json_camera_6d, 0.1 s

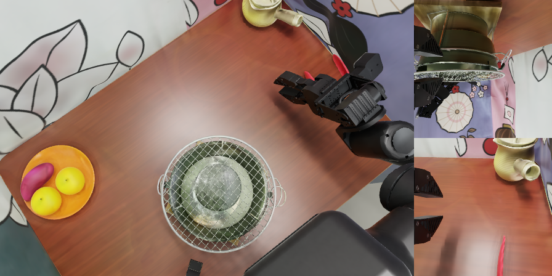R 199 -138 854, -42 -30 86, 53 69 50, 28. L -26 276 700, 30 -89 35, 6 -35 -93, 33. Camera 920, 0 -20 -98
{"right": {"position": [0.199, -0.138, 0.854], "rotation": [0.739, -0.661, 0.133, 0.526, 0.688, 0.500], "gripper": 0.028}, "left": {"position": [-0.026, 0.276, 0.700], "rotation": [-0.952, -0.301, 0.050, 0.061, -0.350, -0.935], "gripper": 0.033}}

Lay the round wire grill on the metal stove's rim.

{"right": {"position": [0.199, -0.138, 0.854], "rotation": [0.739, -0.661, 0.133, 0.526, 0.688, 0.500], "gripper": 0.030}, "left": {"position": [-0.028, 0.283, 0.700], "rotation": [-0.952, -0.300, 0.051, 0.062, -0.355, -0.933], "gripper": 0.034}}
